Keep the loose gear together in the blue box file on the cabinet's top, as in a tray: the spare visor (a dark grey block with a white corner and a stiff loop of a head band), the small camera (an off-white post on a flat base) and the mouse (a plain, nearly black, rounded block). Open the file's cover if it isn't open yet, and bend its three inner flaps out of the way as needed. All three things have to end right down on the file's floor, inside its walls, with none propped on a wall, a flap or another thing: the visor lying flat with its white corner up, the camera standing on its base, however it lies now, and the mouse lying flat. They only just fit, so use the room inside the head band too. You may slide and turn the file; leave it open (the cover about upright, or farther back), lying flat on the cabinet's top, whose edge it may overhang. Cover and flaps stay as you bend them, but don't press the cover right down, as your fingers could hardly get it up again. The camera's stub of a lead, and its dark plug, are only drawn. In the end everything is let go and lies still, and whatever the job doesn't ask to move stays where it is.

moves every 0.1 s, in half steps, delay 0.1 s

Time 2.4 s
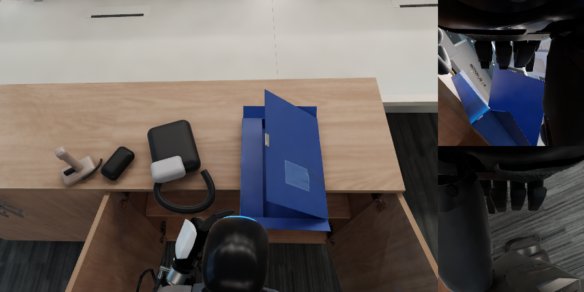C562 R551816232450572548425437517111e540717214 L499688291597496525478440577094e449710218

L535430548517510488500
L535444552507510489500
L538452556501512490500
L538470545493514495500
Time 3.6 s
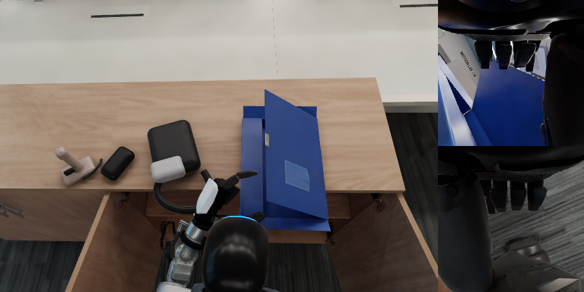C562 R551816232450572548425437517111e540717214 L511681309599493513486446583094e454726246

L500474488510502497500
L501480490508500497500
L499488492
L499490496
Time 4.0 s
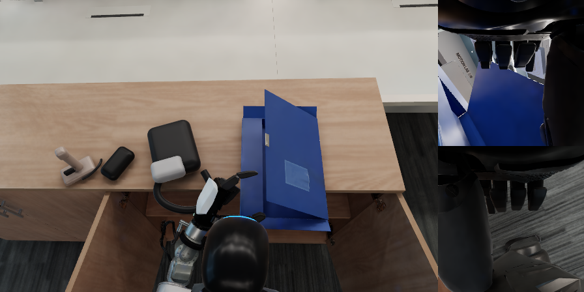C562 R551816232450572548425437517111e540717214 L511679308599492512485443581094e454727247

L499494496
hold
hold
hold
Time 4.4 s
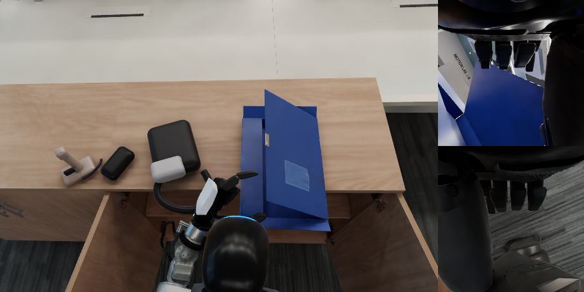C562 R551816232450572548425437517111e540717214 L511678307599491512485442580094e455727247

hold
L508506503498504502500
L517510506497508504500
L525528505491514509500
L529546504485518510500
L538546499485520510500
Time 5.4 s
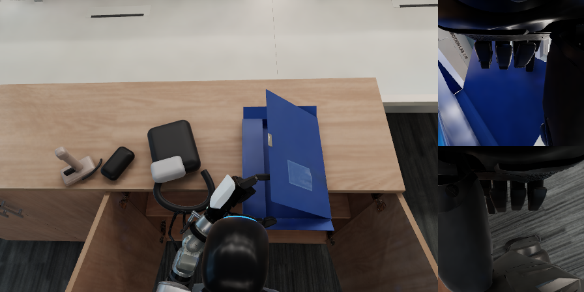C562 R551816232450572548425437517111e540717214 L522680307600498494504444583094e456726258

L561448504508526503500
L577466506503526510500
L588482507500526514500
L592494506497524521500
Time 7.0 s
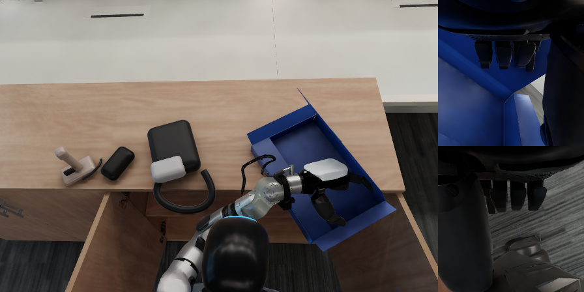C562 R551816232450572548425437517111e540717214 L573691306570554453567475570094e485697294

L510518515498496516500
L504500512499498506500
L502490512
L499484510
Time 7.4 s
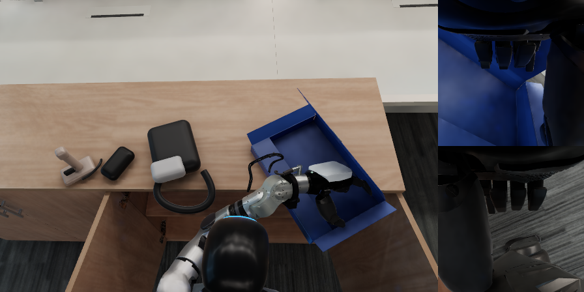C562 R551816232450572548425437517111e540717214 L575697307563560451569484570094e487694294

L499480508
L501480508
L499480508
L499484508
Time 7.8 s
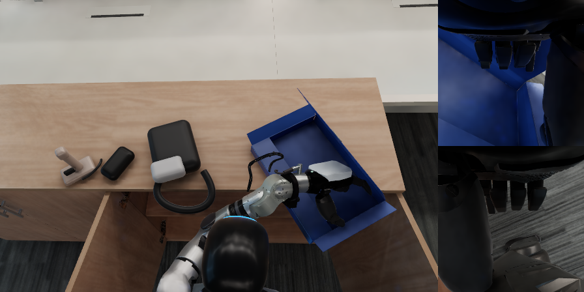C562 R551816232450572548425437517111e540717214 L575696308564560452569483570094e488693294

L501490504
L501494504
hold
hold
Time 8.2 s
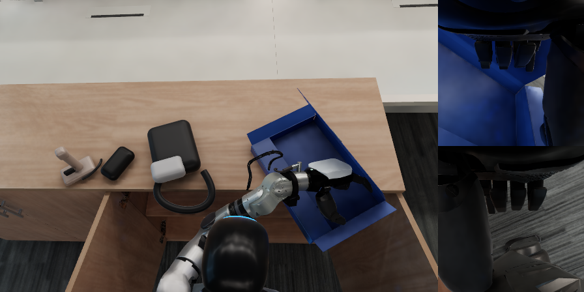C562 R551816232450572548425437517111e540717214 L575695308564559452569483571094e488693294

hold
hold
R505492505504496497479 L491498507500498502493
R509482509510494497479 L480494515498498502493
R521454519523484491494 L468488518497498504500
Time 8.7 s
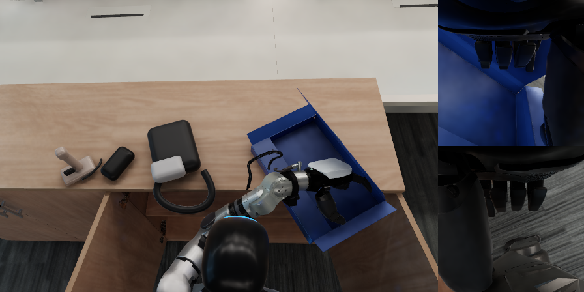C562 R551816232450572548424437516091e540716212 L574695309564560452569484571091e487692294

R531430534532476486500 L458480530494494503500
R531394548543468474500 L448476535495492505500
R529368563552464467500 L440474536493490505500
R521348570556464462500 L427472544493488505500
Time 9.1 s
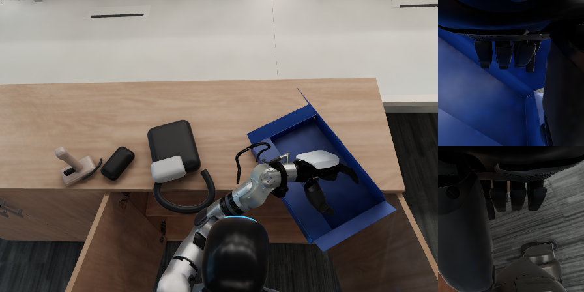C562 R557800235451568555416446492091e538708205 L565692316564561454565488575091e481691297

R516342573553464461500 L416470550493484505500
R509336571551468459500 L395468560493478509500
R507334570551470459500 L380466566491472509500
R505332568549470457500 L366468568491466511500
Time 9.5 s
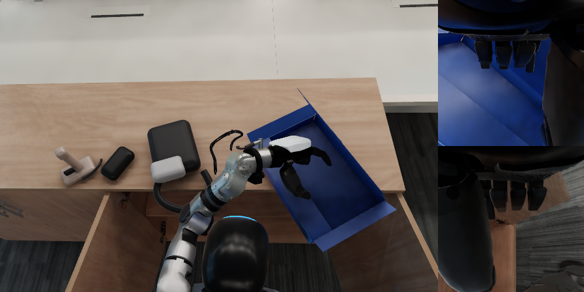C562 R557774245453561564412471463091e534696197 L546687328567562460554495584091e471688300

R504332564547472455500 L362472569493462511500
R498332563546472454500 L357476565495460511500
R494330561548472453500 L355480564495456511500
R490330560548470451500 L350484558495452511500
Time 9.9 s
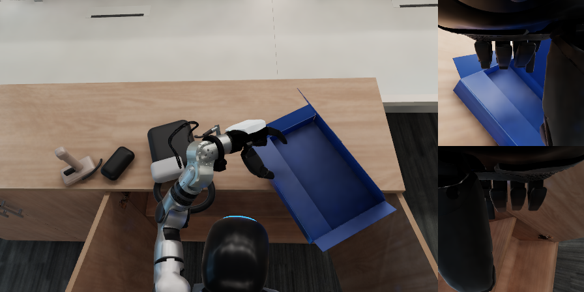C562 R557747254457555572416505446091e531688195 L521682340571567476532501595091e457683300

R488330558548470449500 L346490555496450513500
R480334561549470447500 L343492549496448513500
R474336566553470447500 L339498548496446513500
R469354571553470447500 L336502540496444513500
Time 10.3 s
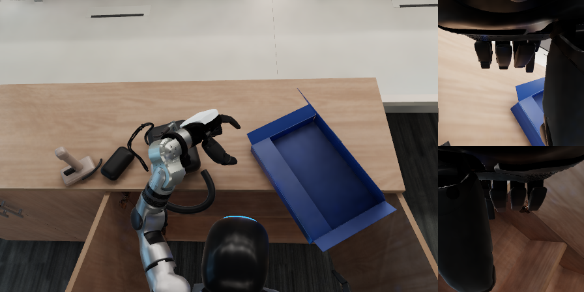C562 R554720264459545579433544440091e528686195 L493680349569572497501504600091e445679296

R464370575552470449500 L333506534496442515500e440474460
R461400586548470449500 L330512527494440515500e444474455
R460420594542472452500 L329518521492440513500
R469448585531480458500 L332526512492440513500
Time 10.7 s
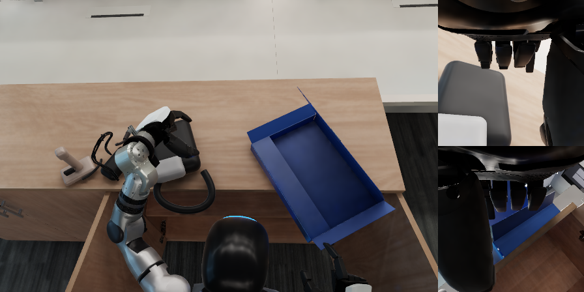C562 R547703280454533583461576448091e530695197 L465680354560578518467504594091e435675289

R477468572521486463500 L327528507492438515500
R484480548513490474500 L335532500490440517500
R490482532510494481500 L344536493488444518500
R494484513507498489500 L351548486487446520500
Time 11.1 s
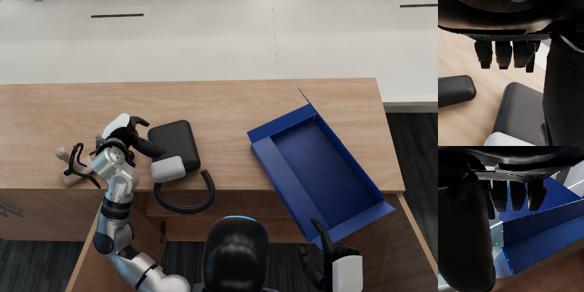C562 R545701290454534582478585452091e535705202 L439684355545584531439503579091e430673284

R495482505507498493500 L352556479485446520500
R494482501506498497500 L372560477485452520500
R494480501508498499500 L386560475487458520500
R494480501508498499500 L415550479490468517500
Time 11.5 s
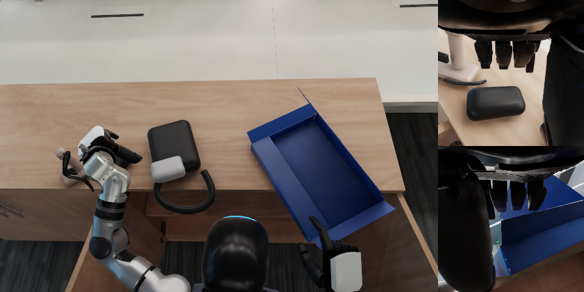C562 R545701291455535582480585452091e536706203 L420694352527591532421502561091e429674282

R494480501508498499500 L435536482492476515500
R496484499 L456516488497482510500
R498486498 L466508490497488508500
R498490498 L473504494499492506500
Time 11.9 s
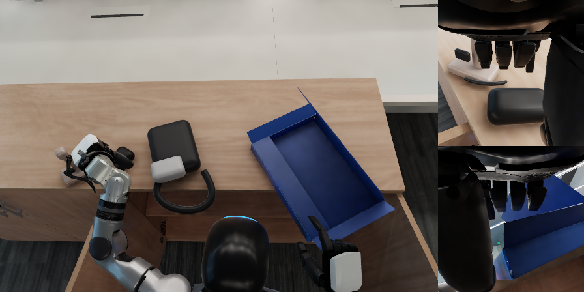C562 R544699291455534583481587454091e536707203 L414699351521592532416500554091e428675281

R498494500 L475502493499492506500
L477502493499492504500
L477502493499492504500
L481502494499494504500
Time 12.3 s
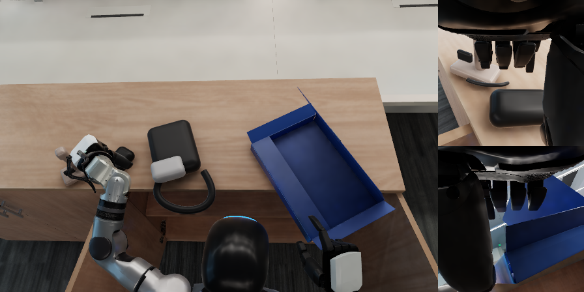C562 R544698291455533583481587455091e536707203 L413698350519593532415499553091e428675281

L489502495
L494502497
L496500499
hold
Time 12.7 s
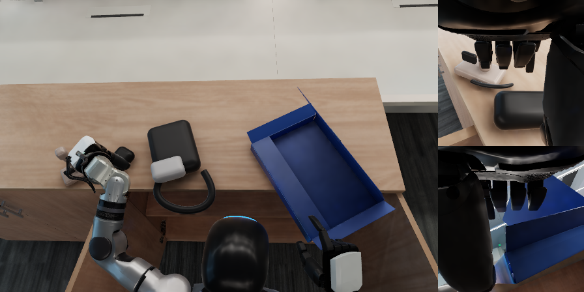C562 R544698291455533583481587455091e536707203 L412699350518593532415499552090e428676281

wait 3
R497500510499500494500
R494500519500500486500
R493502539499500474500
R493506551498500466500
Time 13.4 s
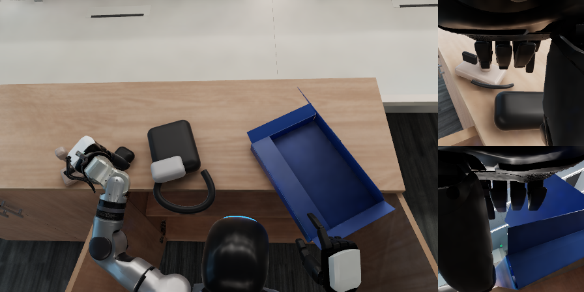C562 R543697294456534583487589456091e537709205 L411699350517593532414498552090e428676281

R493506553496500468500
R494508549493502475500
R502510548487502481500
R509510551486502484500
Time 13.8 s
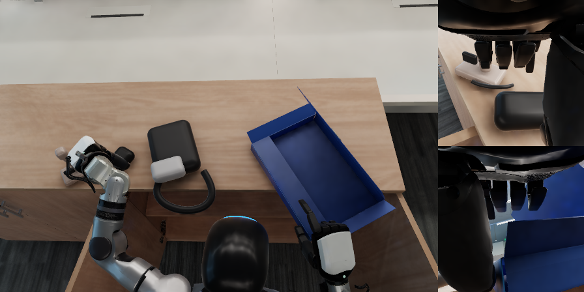C562 R541697302461543582502589454091e543714211 L411699350517593532414498552090e428676281

R522510560480502487500
R533508566478502489500
R535508566475502493500
R535512564473502497500
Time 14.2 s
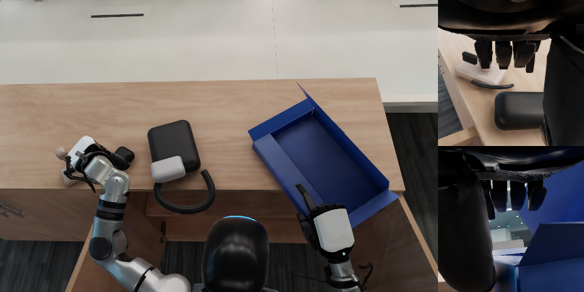C562 R543698312463553576511584446091e553716218 L411699350517593532414498552090e428676281

R531514548478504499500
R529512535484504498500
R523508519490504499500
R520504512496504499500
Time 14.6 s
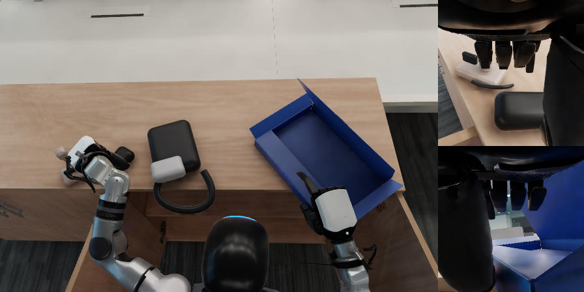C562 R545700319463563568513576437091e561716226 L411699350517593532414498552090e428676281

R515500506
R515500506
R513498506
R513498504
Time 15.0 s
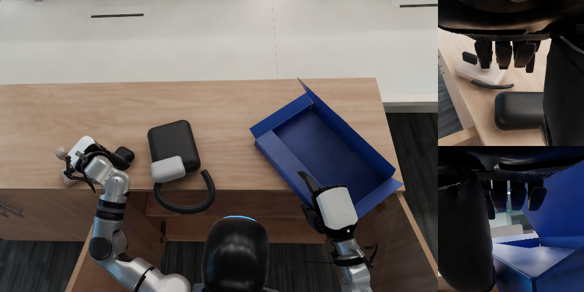C562 R546700319463563568512576436091e562715227 L411699350517593532414498552090e428676281

R513498504
R510498503
R506500503
hold
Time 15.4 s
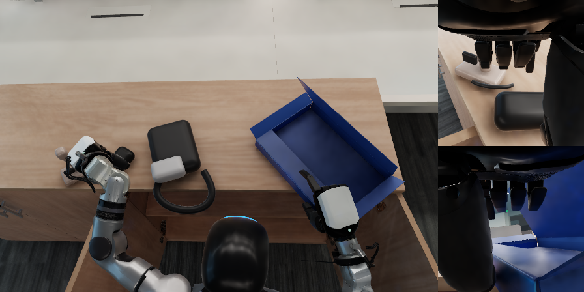C562 R547700320464563569512576436091e562715227 L411699350517593532414498552090e428676281

hold
hold
hold
R494494489 L509492505502506500500
R489490477502498502500 L518484512502510502500
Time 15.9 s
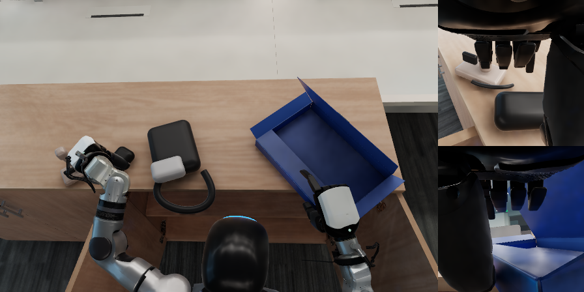C562 R547700320465564569512576436091e562715226 L412699350517593532415498552090e428675282

R484472454507498505500 L546466524507522505500
R477456434511498511500 L567454535509532509500
R506430421521508519500 L596448542510546515500
R537412416527518525500 L615442545511552519500
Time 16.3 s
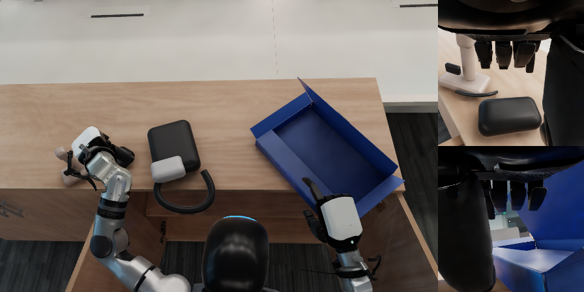C562 R547695310463559572505579439091e556714218 L421690355519592535425491565090e430674284

R572406418534528528500 L632450539509558523500
R590408419536532529500 L644460535508560527500
R607430423536536529500 L653478526506560529500
R622452427534540528500 L660486519504560532500
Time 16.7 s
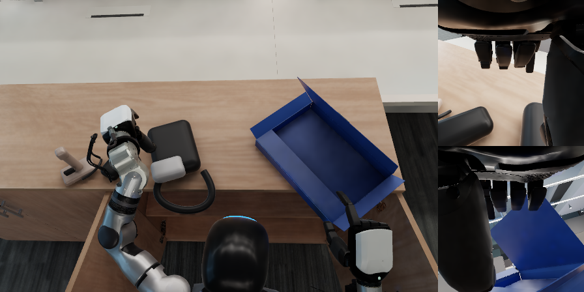C562 R563680297472536589479588458091e547713210 L445683362517593533454478586090e435673289

R623482451530536526500 L665494508502558532500
R619502472525530523500 L668498502502560534500
R593512514518518518500 L666504490502558534500
R569518545510508513500 L667508482505556536500
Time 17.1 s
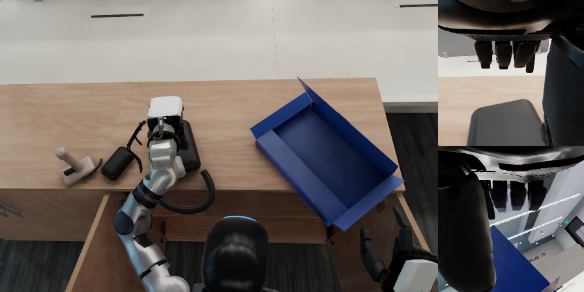C562 R585678291488516598459589481091e546715213 L473683362509595529493472596090e444672295

R530514571501498504500 L666510472505554536500
R506512578494492499500 L665514464505552536500
R493508566491492495500 L659516455507550535500
R490508548491492493500 L654518447507548537500
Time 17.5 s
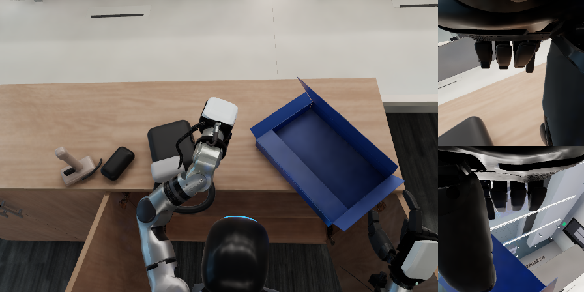C562 R588678303485515598459589480091e552718221 L499686357499596530527472592090e456671299

R493508525493496495500 L647520440509544537500
R495506511 L643524435511542539500
R494504503 L632530432515538538500
R494502503 L622532431519536536500
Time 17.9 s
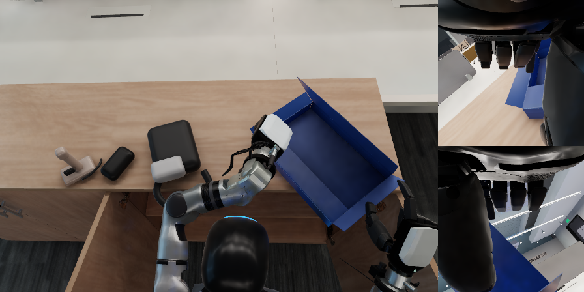C562 R588679307484518597461589477091e556718223 L529692344484591538562479575090e474669300

R494502503 L599530442520530530500
R494502501 L581526453520526526500
R496500501 L555516471517518518500
R496500501 L540510481514512512500
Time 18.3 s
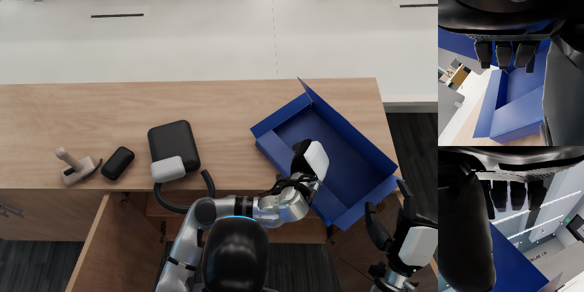C562 R588679307483518597461589477091e556718223 L545698334477583551578484560090e486670296

R496500501 L521502493509506505500
L512498496
L506494499
L506494497
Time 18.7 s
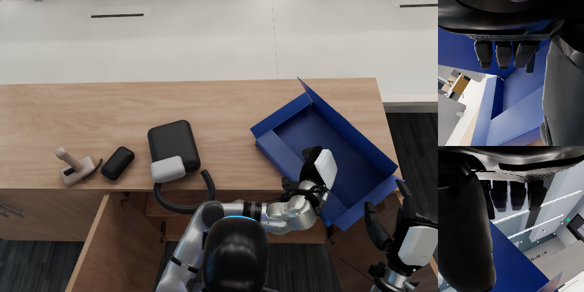C562 R587679307483519597461589476091e556718223 L547699333476580555580484558090e489670295

L506496497
L506496497
L504496497
L502496500
L502498500
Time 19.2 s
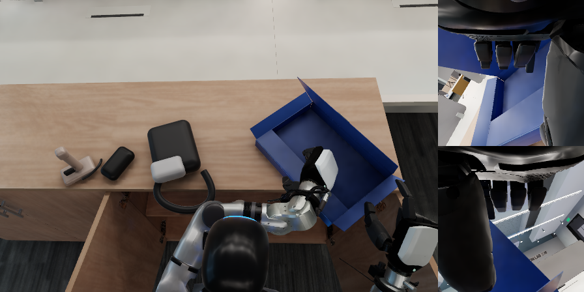C562 R587679307483519597462589476091e556718223 L547699333477580555581484557090e489670295

L502498500
hold
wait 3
R494500513498498498500 L501514496
R489500526496496497500 L501528494
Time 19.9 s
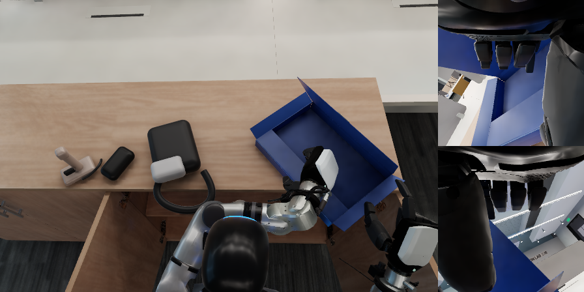C562 R587679308483519597462589476091e557718224 L547699333477580555580484557090e489671295

R483498541491492493500 L499542496
R478498549489492491500 L499548496
R480500547489492491500 L499542496
R483500541491496493500 L500536498
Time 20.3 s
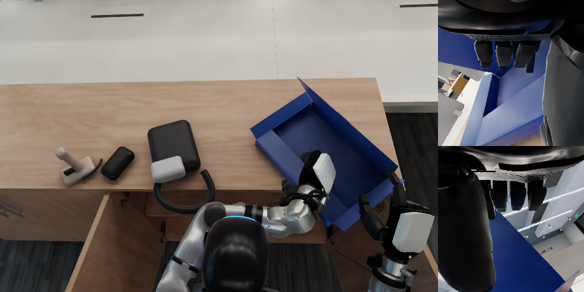C562 R582678315478525594469590469091e560717227 L547706333477580555580484558090e489674295

R493502525493498495500 L500522500
R502502512 L500512498
R503500504 L502506498
R504500503 L500506498
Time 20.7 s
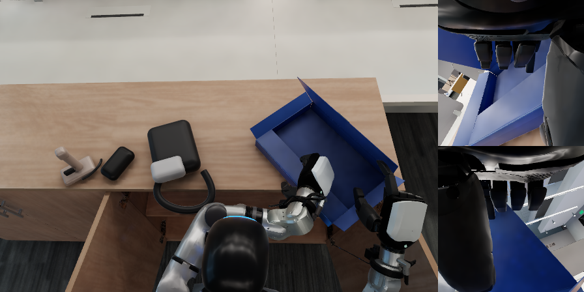C562 R581678318477528593472590466091e562716229 L547708333477580555580483558090e489676295

R504500501 L500506498
R504498501 L500506498
R504498501 L498504500
R504498501
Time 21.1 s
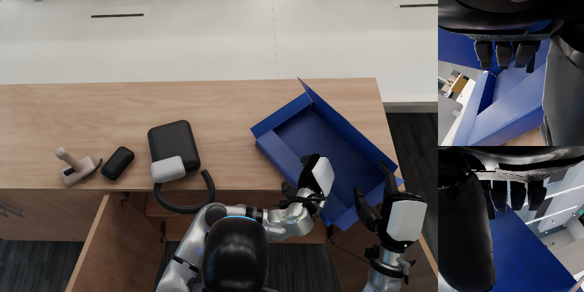C562 R581678318477528593472590466091e562716229 L547709333477580555580483558090e489676295

R504500499
hold
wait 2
L500500500500500500460
L500500500500500500460
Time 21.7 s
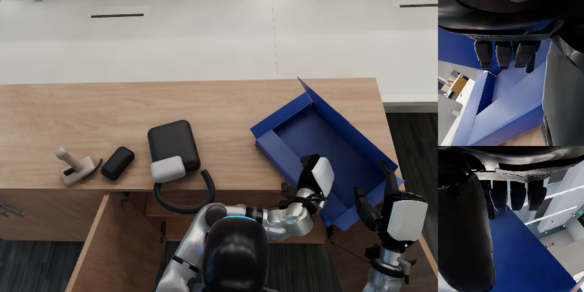C562 R581678318478528593471590466091e562716229 L547709332477580555580484557065e489676295

L500500500500500500485
L500498500500500500492
L500498500500500500492
L500498500500500500492
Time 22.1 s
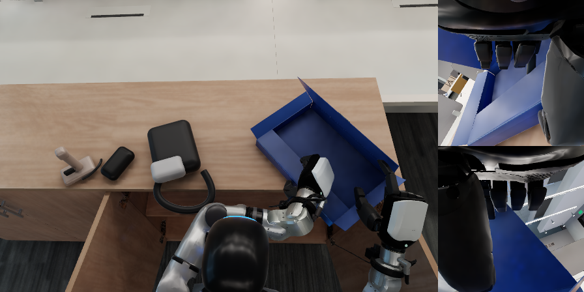C562 R581678318478528593471590466091e563716230 L547709332477580555580484557059e489676296

R503496506 L494498503500502500490
R505490509 L491498507500506498490
R510484515500504498500 L485498508500512498490
R513480519 L481500509500514498490
R517478520497506496500 L479500509500518500490
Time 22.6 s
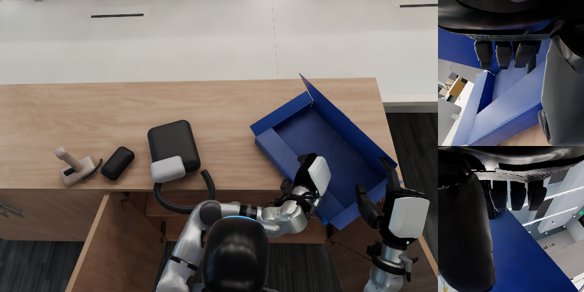C562 R582676321479528594472590467091e565715232 L544709335480580557583483553059e484676298

R519478520496506497500 L477498509500518500490
R522482517493508495500 L475500509498522500490
R526484515491510495500 L473500512498522498490
R530488510485510494500 L473500512498526498490
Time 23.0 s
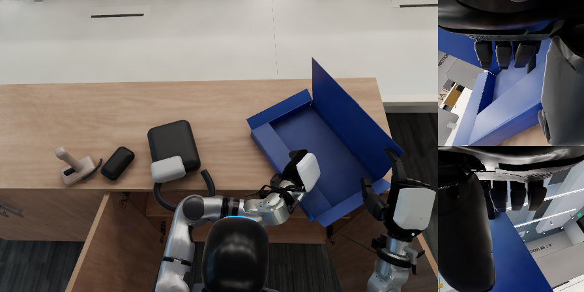C562 R585672324483532593475590464091e569712234 L538709338485579559588484544060e474676301

R533488506479510495500 L471500512498526498490
R536492499476510499500 L471500512498526500490
R539496493474508503500 L471500512496526501490
R540504485473506508500 L470500514496528501490
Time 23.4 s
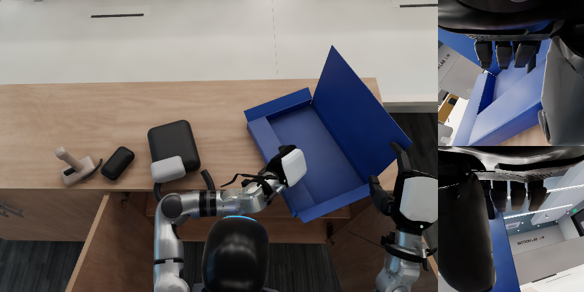C562 R589671325488546588476585452091e573706235 L531709343493579561593484532060e462676301

R540510481473504510500 L470500514496528499490
R537516475480502513500 L472500516496528499490
R533520473484500514500 L472498518496528499490
R526526470492500515500 L470500518494526497490
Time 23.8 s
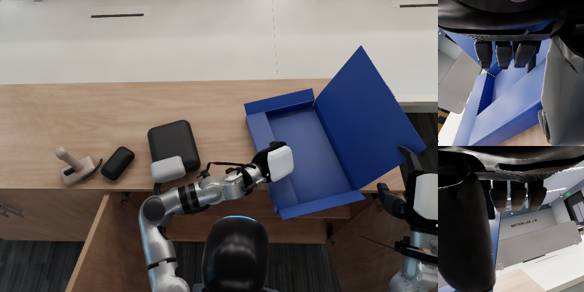C562 R594674321485558580471575440091e576703233 L524709347503579561598484516060e453675300

R520530469498498514500 L468500518494524497490
R512534468504498512500 L470498518496522497490
R506536467506498511500 L468498520496520499490
R500536468505500509500 L471498522496518499490
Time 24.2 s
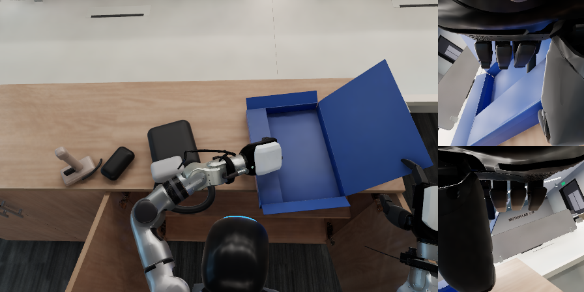C562 R597682316479557579465572440091e573706230 L519709351512580559599484501060e450673299

R496534468505500507500 L473498522496516499490
R492530471506498503500 L477498521498514498490
R488526473506498501500 L478498519498512498490
R487520478506498501500 L482498515496508497490
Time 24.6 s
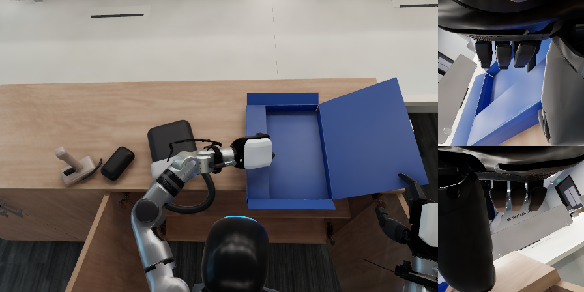C562 R596689310477554581462571441091e567710226 L515709355518580557598485491059e452671299

R489518481 L483498510496506497490
R490506489 L491496505
R493498495 L496496501
R498496498
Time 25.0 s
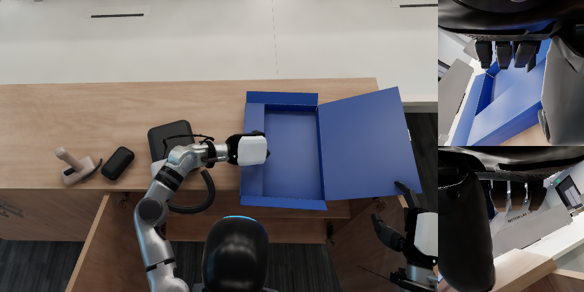C562 R595692308476553581461571442091e564712224 L512709356520580556598485487059e453671299

R498496498 L502498498
R498496498
R500496498 L502496498
R500496498 L502496498
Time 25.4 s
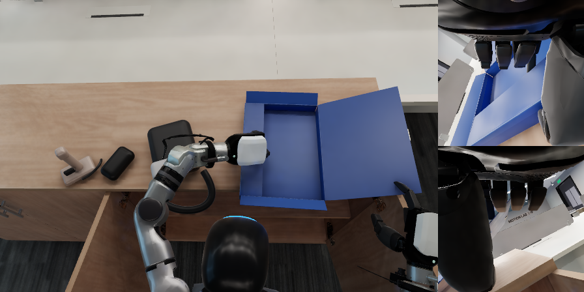C562 R595692308476553581461572442091e564712224 L512709356520580556598485488059e453671299

hold
L502498498
hold
L504498499
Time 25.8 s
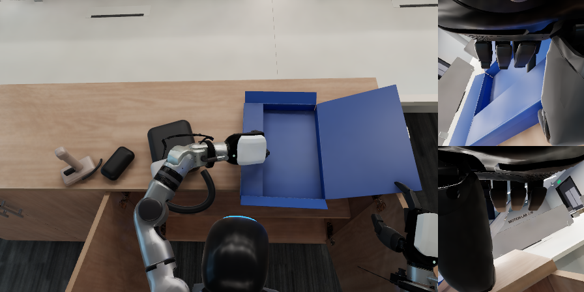C562 R595692308476553582461572442091e564712224 L512709356520581555598484489059e453671299

hold
hold
L504498499
L504498499
